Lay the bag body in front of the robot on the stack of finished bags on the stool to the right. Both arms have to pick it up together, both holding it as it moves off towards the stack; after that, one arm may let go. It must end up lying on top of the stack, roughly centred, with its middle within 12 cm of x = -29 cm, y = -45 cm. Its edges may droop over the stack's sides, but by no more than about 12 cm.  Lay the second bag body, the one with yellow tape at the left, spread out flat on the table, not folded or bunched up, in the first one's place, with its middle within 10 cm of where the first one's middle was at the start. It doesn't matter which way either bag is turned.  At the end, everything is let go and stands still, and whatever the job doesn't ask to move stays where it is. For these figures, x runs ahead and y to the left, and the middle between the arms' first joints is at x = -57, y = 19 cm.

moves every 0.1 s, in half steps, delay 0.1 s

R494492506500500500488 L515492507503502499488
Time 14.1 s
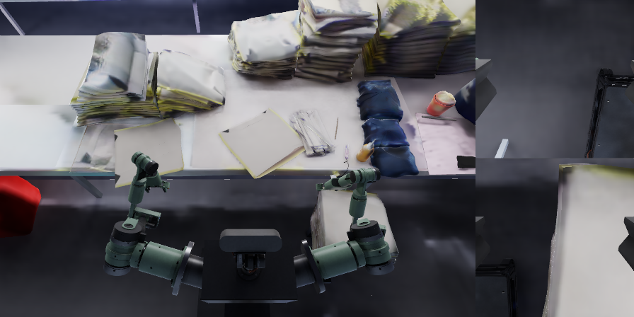C559 R618821393499596527600501500077e637804334 L389821390498600498600502504077e376797348

R486482510503498499489 L529486511506502499489
R471464527506498499493 L560466529513506499493
R458452540507498497500 L587452541517508499500e536474547
R452450545508498498500e483466567 L598450548518510497500e534468550
R452450545507500500500e485464564 L596454550517512499500
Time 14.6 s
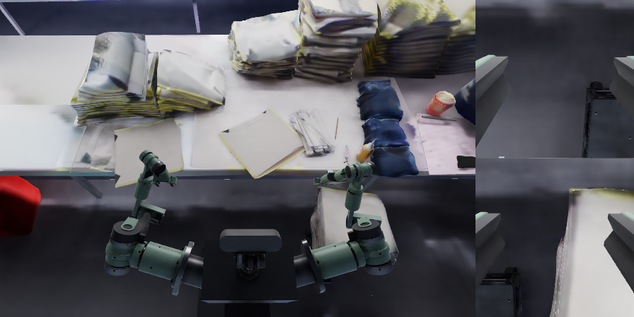C559 R611813400500595531600500499063e633800343 L404813397499600510600501499063e383793355

R453454548508498498500 L600460552517508499500
R451460552508498498500 L602464553518508497500
R448468552507498500500 L602472553517506496500e538470534
R447472554507498500500 L602480556515506498500e534470531
R445476553507498500500 L601482557514508500500
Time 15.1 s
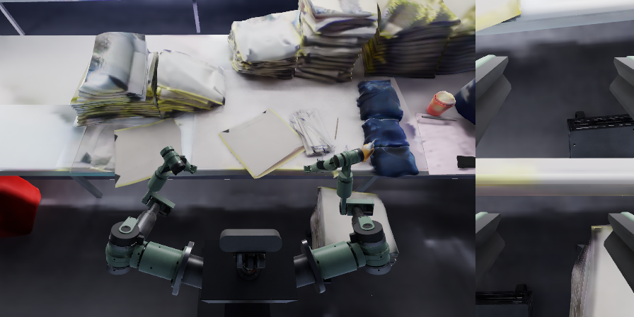C559 R598804414500593538600500499063e625792357 L431803412502596527600500491063e395785366

R444478554507498500500e471474534 L604482557513506499500
R446478556506498499500e471474534 L603486558514504497500
R446480556506496499500 L603486558514504497500
R443484556507498500500 L603490558513504499500
R444488554506498499500 L602492560513504499500
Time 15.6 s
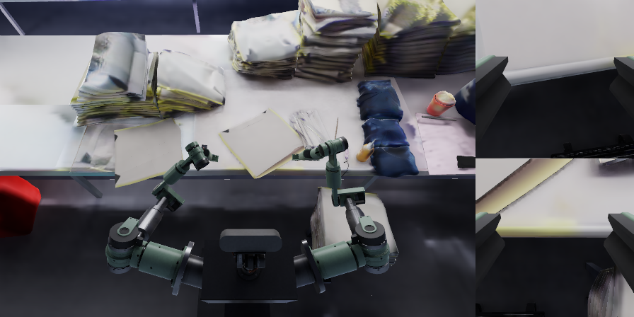C559 R584799430500590544600500499063e616787365 L459798429506592540599500485063e408778372

R454492546504498498500 L585496549508502498500
R462494537504498500500 L570498540506502499500
R473496523 L545500526
R483498513 L527502513503500499500
R491498504 L514502504e496492507
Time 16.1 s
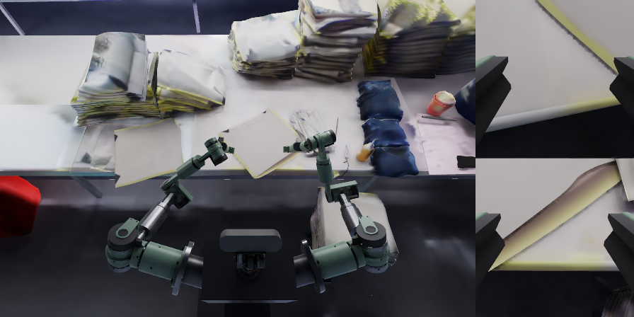C559 R575797441500588547600500499063e609784369 L477797441508588546598500482063e418772375

R497498498 L503504499e491492506
L498504499
L499504497
L499504497
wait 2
R502500511503492499486 L506502499500494500486
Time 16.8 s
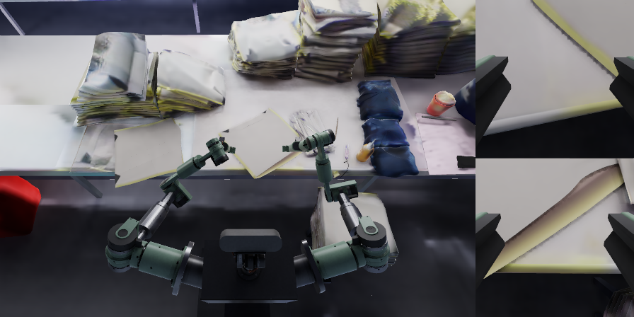C559 R574797441500588547600500499063e609783369 L478797441508588547598501482063e419771375

R505502522503486499486 L511502498503488499486
R510508547506472502490 L524508496507478500490
R515514566510460504500 L535514496509468501500
R521522575510458504500 L542522494511468502500e550488492
R522530581510456504500 L542526494511468502500e549484493
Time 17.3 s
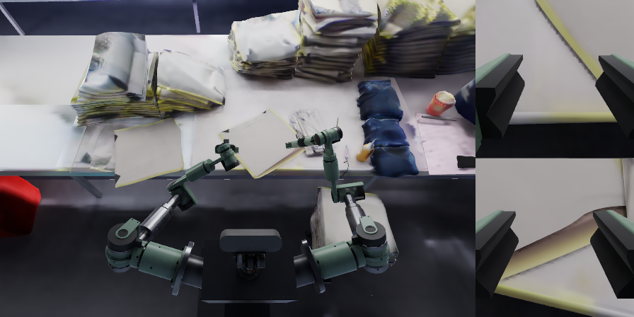C559 R576799453487585551597500526048e617783368 L484800440498585552600500504048e428771372

R526542590510460504500 L548538495509468501500
R526550597508464505500 L558550492509468501500
R526558597505478503500 L561562489506480502500
R527564595502492501500 L560570491503490502500e547486482
R517560575 L545564493e525484494
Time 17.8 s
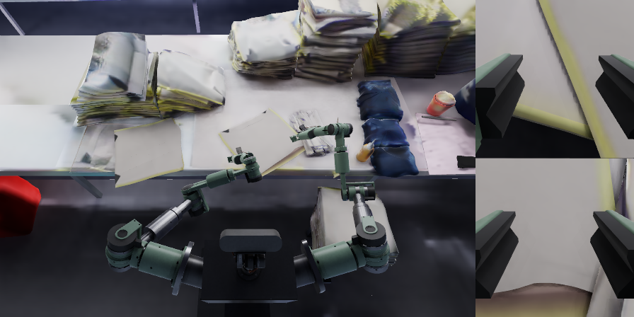C559 R583813478469581549584499555048e626780370 L498813438483582555595500530048e444769367

R512552555 L530552498
R506536535 L520536498
R503522521 L511522498
R499510509 L504512498e494490510
L501504498e491488513
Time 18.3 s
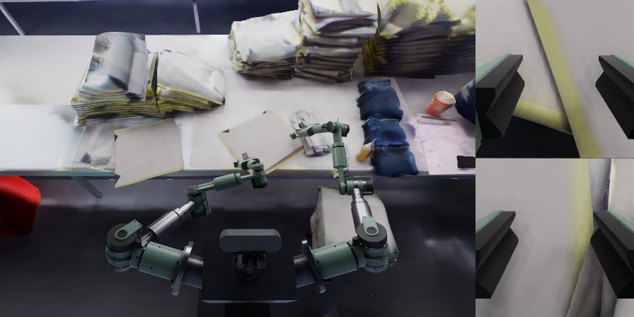C559 R586824489469581549583499555048e623775374 L504824437482581555595500531048e449768365

L498498503
hold
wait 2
R498500503500504500500 L502500501
R496500507502510501500 L503500502
R490502512502520501500 L505500503
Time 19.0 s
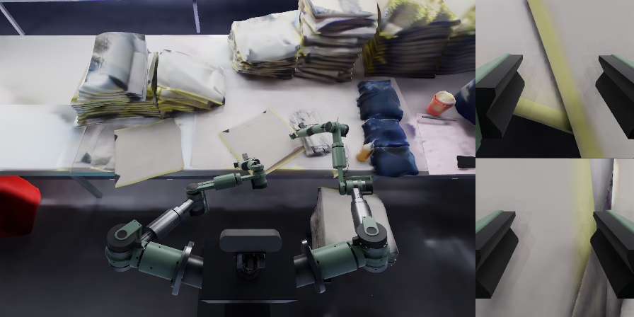C559 R585824490469581550585500553048e622775374 L504824438481581556595501531048e448766366

R485504519501530503500 L508500505e498478515
R485502516502526501500 L508500505500502500500e495474518
R489500514503520499500 L505498508
R491500511502512501500 L501500506
R494502506500506500500
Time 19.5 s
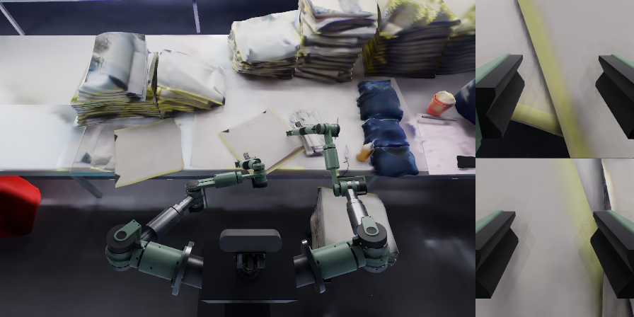C559 R582825494480580556594501533048e617777373 L506824439482581556595500530048e448762368

Le495486511
Le495486511
hold
hold
hold
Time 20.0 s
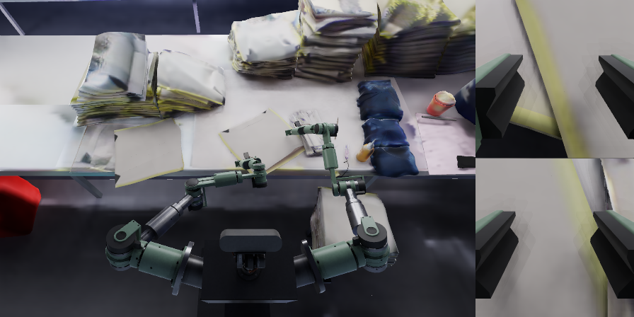C559 R582825494481580557595500531048e616777374 L506824439482581556595501530048e448761369

hold
hold
hold
hold
L500502500
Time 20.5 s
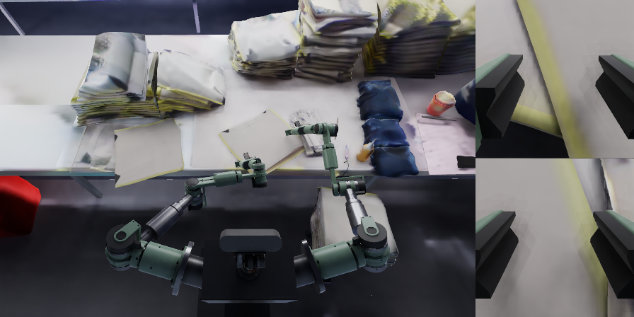C559 R582825495481580557595500531048e616777374 L506825439482581556595500530048e448760369

R500502500 L501504498
R500502500501502498500 L501504498
R500502500 L501504498
R498504499 L500504500e495482511
R500504500 L500506500e495478516
R500506500 L500502504
R500506500 L502502501
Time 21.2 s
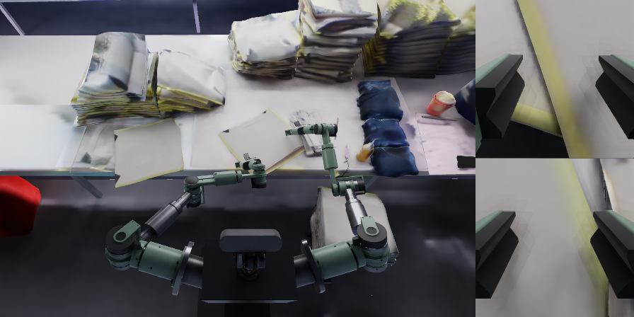C559 R582825495482580558595500530048e615777374 L507826439482581555595500530048e447758371

R500504500 L500504500
R499504502 L500504500
R499506502 L500504500e496484510
R500506500 L500506500e495480511
R500504500
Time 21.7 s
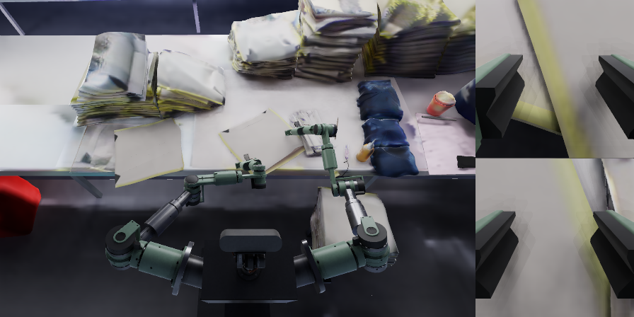C559 R582826495482580558595500530048e615777373 L507827439482581555595500530048e447757371

R500504500e488506497 L500502500
R500504500e486506496 L500504500
R499506497 L500506500
R500506500 L500506500e497486508
R500506500 L500504500e496482510
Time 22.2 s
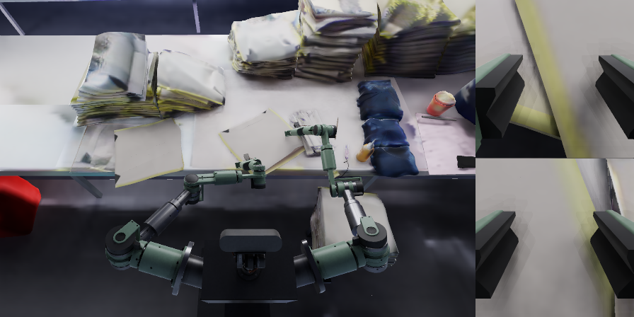C559 R581827495482580558595500530048e613778373 L507828439482581556595500530048e447756372

R500500500
R500500500
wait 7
R500506504
R500508504
hold
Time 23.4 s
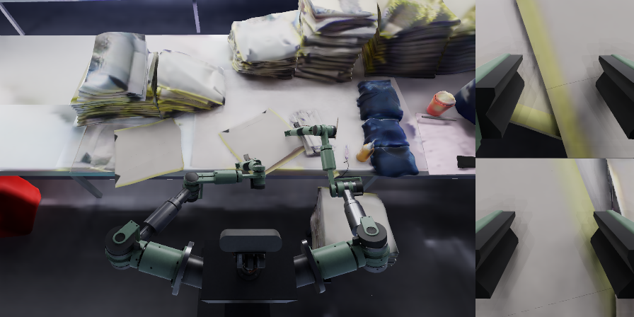C559 R581828496482579558595500530048e613778373 L507828439482581556595500530048e447754373

hold
L500502500
hold
R500500500500500500460 L500500500500500500460
R499500502500500500460 L500500500500500500460
R500500500500500500462 L500500500500500500463
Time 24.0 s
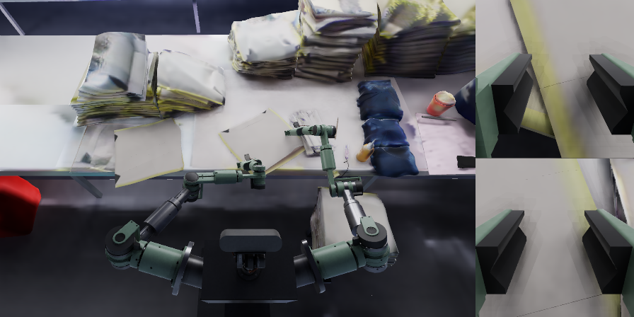C559 R580827496481579559595500530028e613778373 L508828439483581556595499530027e447753373

R501502498500498500481 L498502499500500500483
R499504497498498499490 L500502500500500500493
R501502498498500499490 L498502499499500502493
R499502497500500500490 L498502499499500502493
R499502497
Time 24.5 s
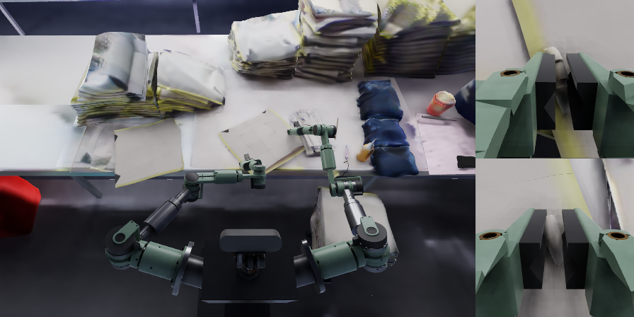C559 R581827497482579559595500530010e613778373 L507828439482581556595500531007e448753373

hold
hold
hold
L500500500
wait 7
R497488498499500502491 L503488502501500498493
R492474495497500505491 L508476505503500495493
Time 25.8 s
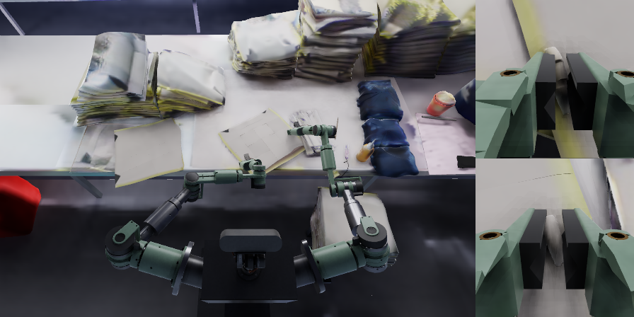C559 R581827496482579559595500530010e613777373 L507827439482581556595500531007e447753373

R484444485492500512491 L516446508506500490493
R475416477489500517491 L525420509509500487494
R481402471488502523491 L521406504510502488494
R489402462484504525491 L514404492510504488494e470454528
R500406448483508527491 L508408484508508488494e459458531
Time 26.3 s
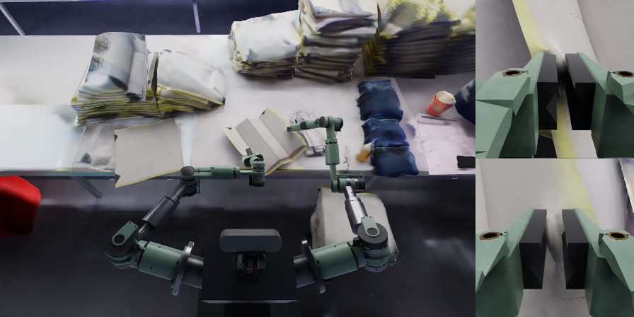C559 R577811488470582549594518528010e614773376 L512810440491578561595488529006e443747378

R506408435483512530491 L505410477506514490494
R516422420484518533491 L504424467508518488494
R520436409484520533491 L503436462508520488494
R529462398487522532491 L506460454506522487494
R535482389488524533491e513570442 L507482448507522485494
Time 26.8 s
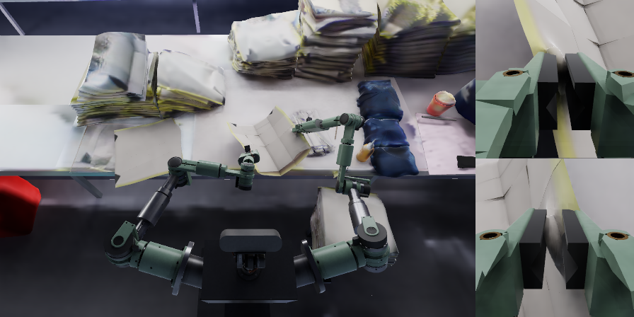C559 R579790467452577542587549509009e620775373 L514789431510574566596476513006e431741384

R540494385488524530491e507574433 L510494447504524486494
R539494387492524528491 L515494450504524486494
R542496389494522525491 L521496449504524486494
R543500388495522523491 L526498448503524488494
R545500389498522522491 L530498446500522488494
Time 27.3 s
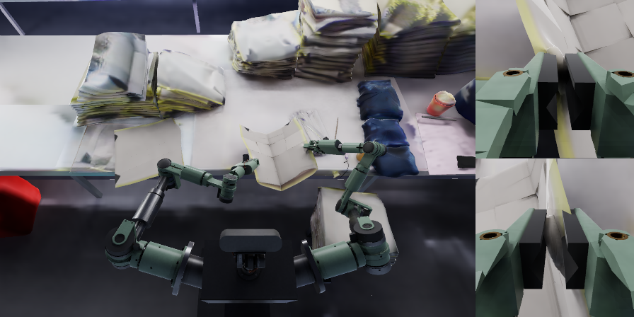C559 R590787436443567548569570485009e623793355 L519786416535568564592463490006e419747385

R545500389499522521491 L534498446501520487494
R551500390499520516491 L542500441501518487494e496548483
R554502392499518513491 L547502437501518487495e507554478
R559504396500516512491 L556506431499516483495
R563506398501512510491 L561508430499512483495
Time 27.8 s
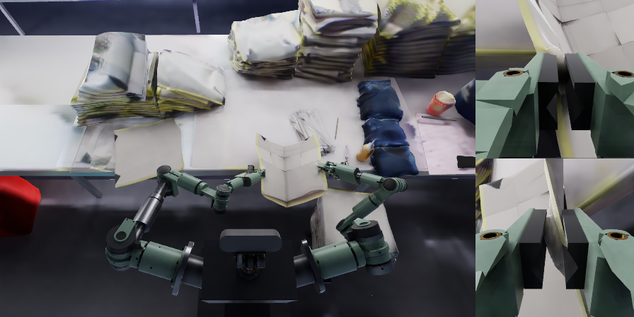C559 R604786406442557558552581472009e625806334 L530786400554562557583452473006e417757382

R568512401501512510491 L568512427501512484495
R571514403500512507491e543522395 L571514426499512483495
R573516404500510507491e546518383 L572516427498510485495e539556458
R575520405501510506491 L574520429498510485495e543554454
R572524406499510502491 L574526429497510486495
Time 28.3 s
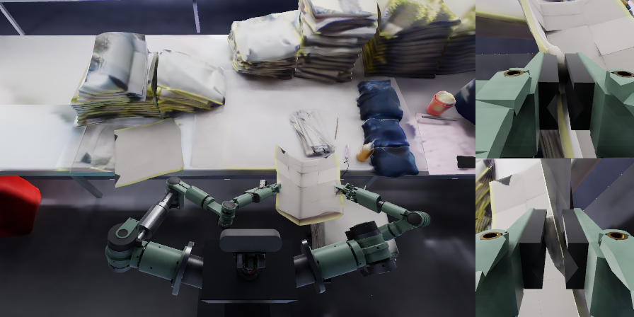C559 R622790379444553564543584468009e634811309 L549789381569552550571439465005e426769374

R571528408498510499491 L571530434498510489495
R568538413499512494491e500498374 L568538434499510490495
R562548414498512492491e485496372 L563546438499510490495
R559556419496510488491 L558554442498510492495
R556558427497510486491 L555558447498508492495
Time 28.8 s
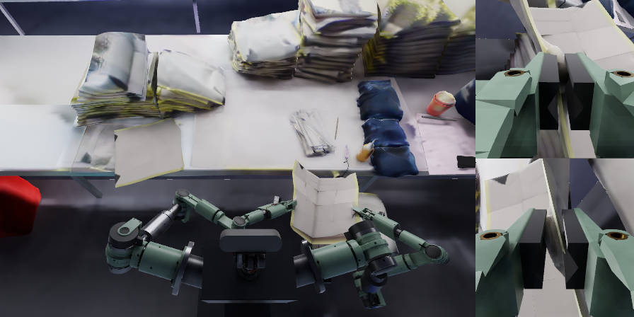C559 R640800354453556568545582464009e634811281 L567799364579545542561431460005e434780363

R554564437495510485491 L552564455499506494495
R556570446494508484491 L550570458499506494495e521526464
R554574461495504482491e468490449 L545572470499504494495
R551578476494504480491e469492459 L539572480
R548576483493502477491 L526564486
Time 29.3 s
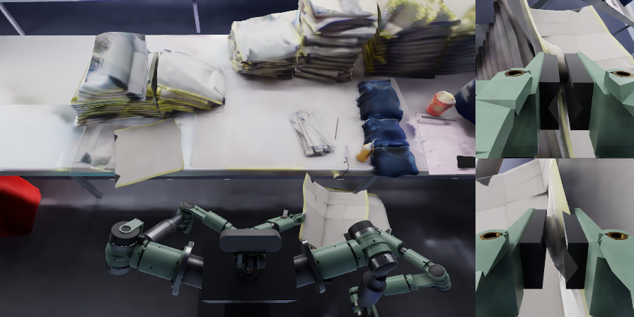C559 R655819340467565568556572459009e625810265 L581818354583541538555428458005e439788353

R549574486493502477491 L515556491499500497496
R546572491493502477491 L508552495
R541570491493502477491 L504550498
R533556493495502482491 L501538498
R525544494497502486491 L500530500
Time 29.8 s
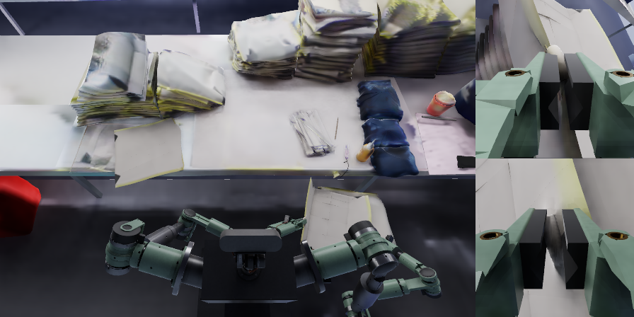C559 R667838337483575564571555455009e617809261 L584832353583540538554427458004e440793345

R517530499498502489491e482494484 L499520502
R509518501499502494491e490494482 L498512499
R506506499 L501506498
Le502494508
Le500494507
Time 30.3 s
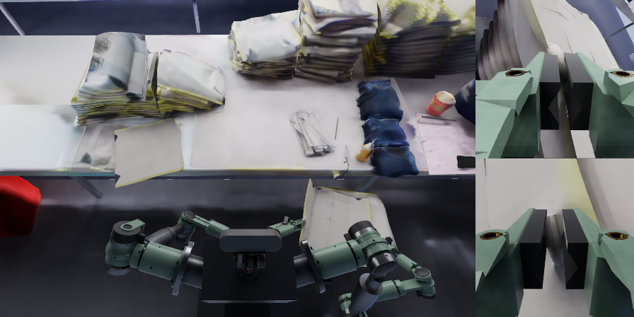C559 R670844336488577563574549454009e613809259 L584836353583540538554427458004e439794344

hold
hold
hold
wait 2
L498500499500500500531
L500500500500500500531
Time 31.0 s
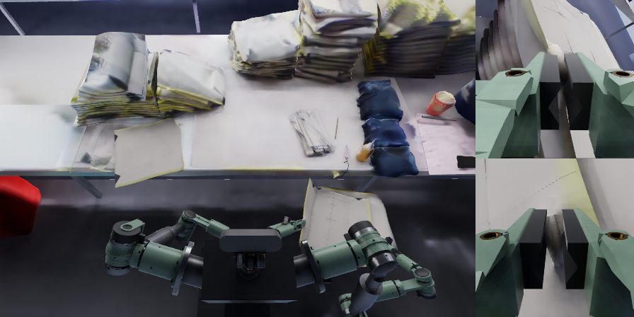C559 R670844336489577563574549453009e613809259 L584836353583540538554427458007e439794344

L500500500500500500525
L498500499500500500506
hold
hold
hold
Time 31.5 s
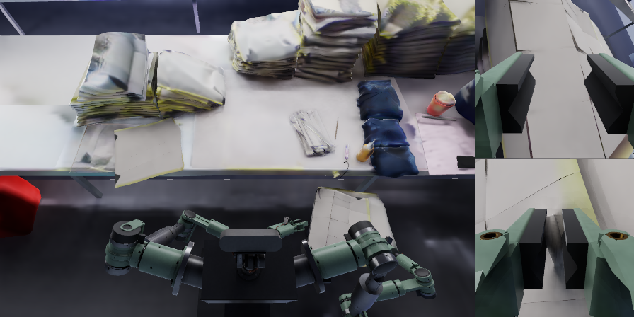C559 R670844336488577563574549454009e614809259 L584836353583540538554427458034e439794344

R512498503499500497491 L487494501500500500516
R525496506499498494491 L476488501500500500516
R547494511498494489491 L450474504500500500511
R566494516495490485491 L429460504
R574496518496490483491 L423456510
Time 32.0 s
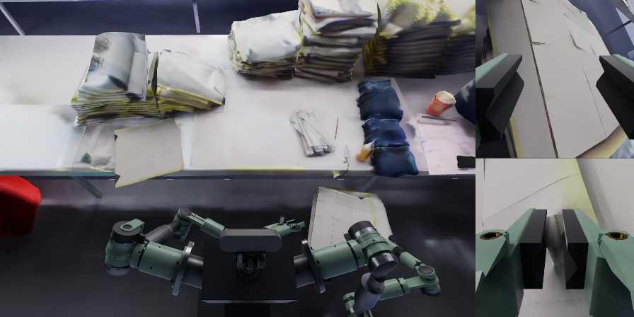C559 R677843338491578562578544455009e620808260 L576832351584540537553427458048e433794348

R574498518496490483491 L425456514
R571500519496490483491e560488507 L424456518501500506500
R573500520499490483491e555488507 L423458520500500512500
R571506519499488483491 L426458524498500518500
R570512521498490485491 L426458527500500522500
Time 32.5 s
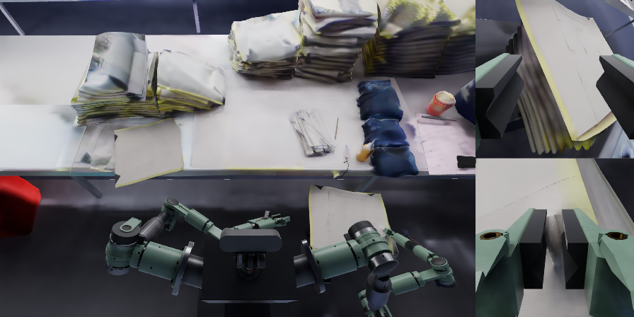C559 R697843343498581559588530463009e635806263 L555820355581545536558430458048e418789359

R559512519499492487491 L436464526500500522500e489460540
R547512516500494488491 L448474522499498521500e496468528
R529508511498496492491 L468482513499498513500
R517504506 L482488510502500508500
R508502503 L490496505
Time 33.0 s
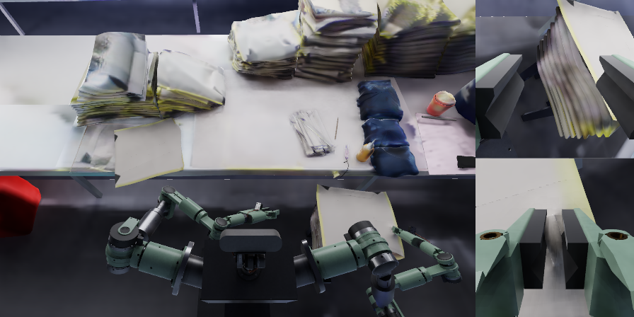C559 R709846347502582558593520468009e643805266 L542812360572558537569441458048e416779369

hold
hold
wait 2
R500500500501498498523 L487494513498500503500
R500500500501498498523 L473490528498498506500
R500498500500500500532 L444480559499494513500
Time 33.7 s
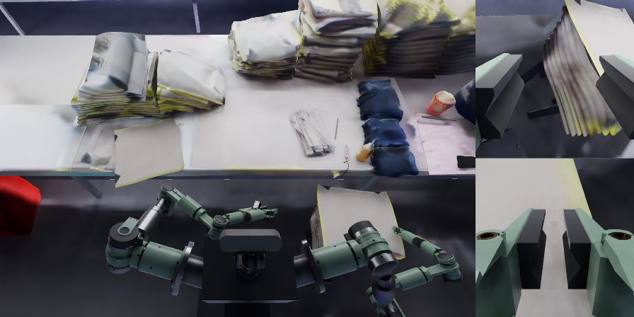C559 R710846347503582558593519468019e643805267 L539811362570561537571443459048e414776372

R500496500500500500517 L419472583497492519500
R503486499500500500509 L410466592497490519500e448454533
R504476500 L407468590496488521500e450462523
R509450501 L405472586494486520500
R512428500 L405472586497486519500
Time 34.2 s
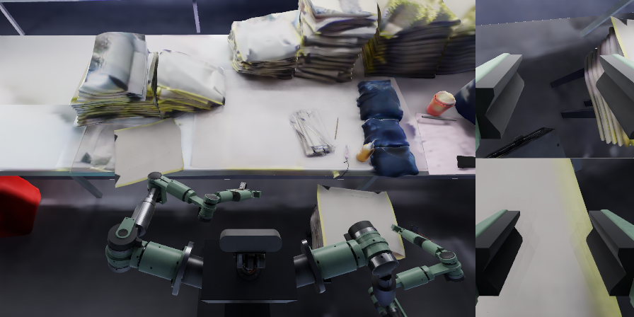C559 R711843347503582558592520468043e646804267 L517804384555573540583456467048e402764380

R511420505 L404474588498486518500
R507422507 L403476585496486517500e448474507
R506434509 L399480585496484517500e451486499
R504446509 L400486579495482516500
R502464508 L399488580496482514500
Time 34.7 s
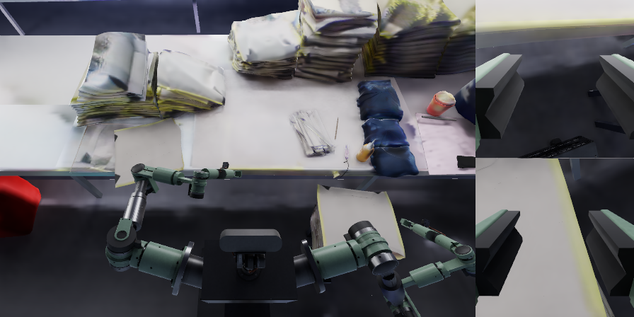C559 R713823349503582558592520467043e656799268 L490798407536582544593470480048e388753384

R501480506 L396488581496482514500
R499490502 L393494579496482514500e453490492
L396498578497482512500e457498489
L393502574495480511500
L392500573497478512500
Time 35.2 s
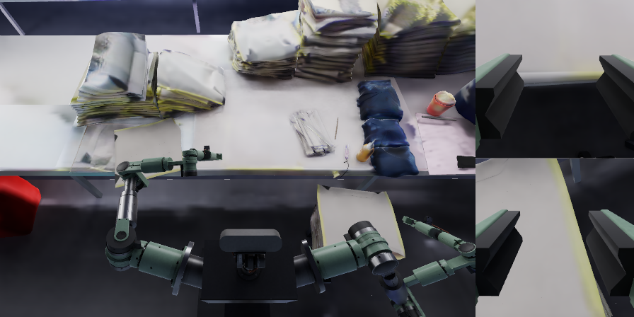C559 R713819350503582558593520468043e659797269 L462796429517587545598482497048e375747383

L392500573498476511500
L391500571498476511500e472496492
L389500569498476511500e478500490
L390504568496476510500
L387504566499474509500
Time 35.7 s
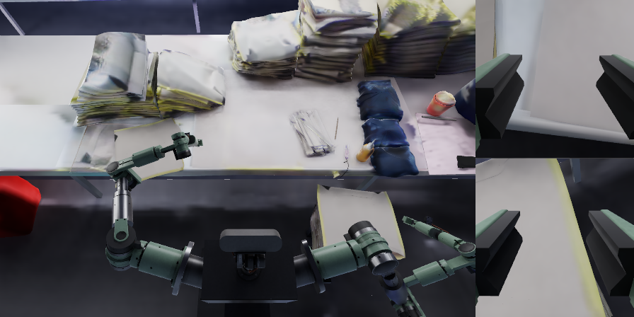C559 R713819350503581558593520468043e659797269 L432796449498589545598493519048e367744381

L388502564499472509500
L405502553498476506500
L425502543500482504500
L450502527500488504500e503506499
L470500517501492503500e504508500
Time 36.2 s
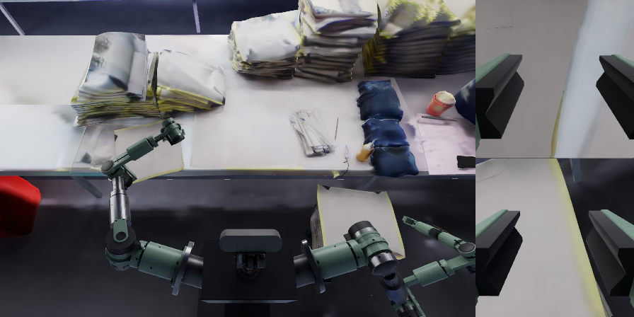C559 R713819350503581558593520468043e659797269 L407797463482589542592500540048e364741380

L490502508
hold
hold
hold
L499518509498504499500
L498534518497508498500
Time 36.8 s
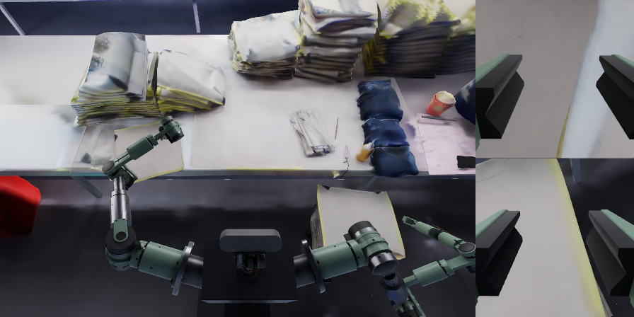C559 R713819350503581558593520468043e659797269 L404797465481589541591500541048e365742380

L497574531492508497500
L495610542490510496500
L497604531497506498500
L498586518
L500558507
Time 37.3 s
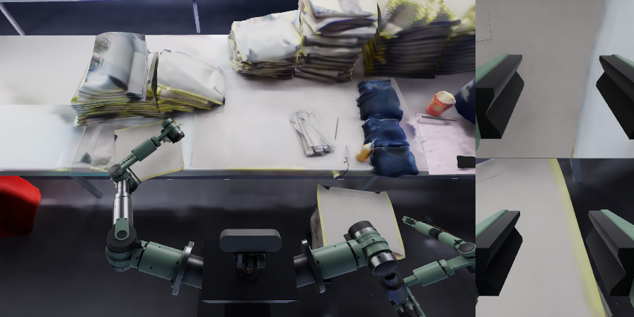C559 R713819350503581558593520468043e659797269 L403819473486591539594500535048e368748380

L501534503
L501516503e509516496
L500504500e506512499
hold
hold
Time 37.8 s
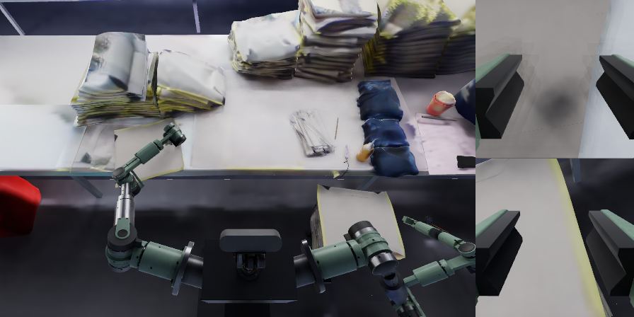C559 R713819350503581558593520468043e659797269 L403826474486591539594500534048e370753379

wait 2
L500502500
L498504499
L497504501
L497504501
L500504500
L500504500
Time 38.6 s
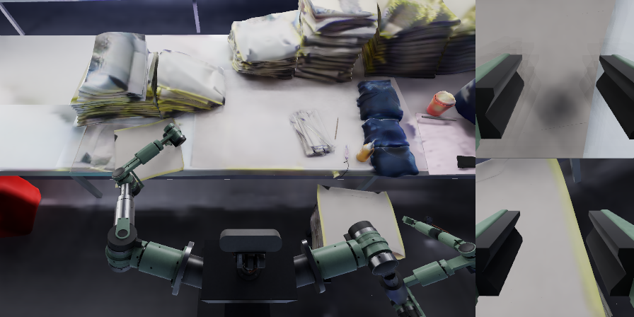C559 R713819350503581558593520468043e659797269 L403827474485591538594501535048e370753379

L500506500
L500504500
L500504500
L502504501
L502504501
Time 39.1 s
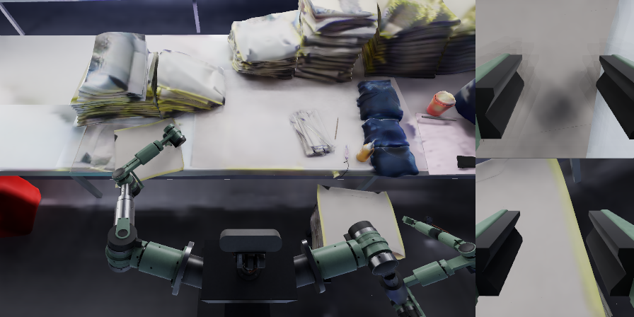C559 R713819350503581558593520468043e659797269 L402828474485591538594500535048e370754378

L500506500
L500506500
hold
L500504500
L500506500
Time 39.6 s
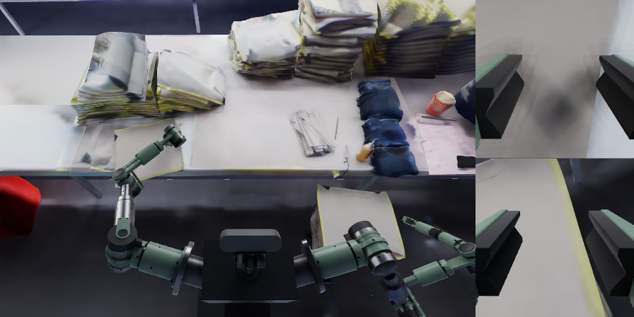C559 R713819350503581558593520468043e659797269 L402829474485591538594500535048e370754378

L500506500
L500500500
L500500500
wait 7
L500500500500500500460
L500500500500500500460
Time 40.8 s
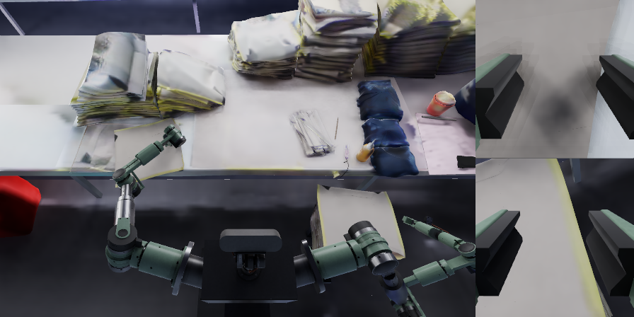C559 R713819350503581558593520468043e659797269 L402829474486591539594500535043e370755378

L502500501500500500462
L498504496500498500481
L496504495500498500492
L498502496497498501492
L498502496497500501492
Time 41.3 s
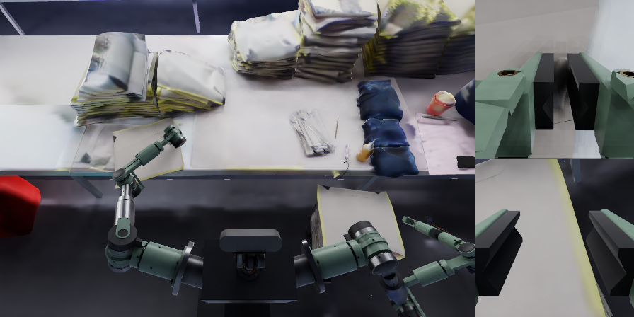C559 R713819350503581558593520468043e659797269 L404828475487591540594499534009e370755378

hold
hold
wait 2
L500500500
hold
hold
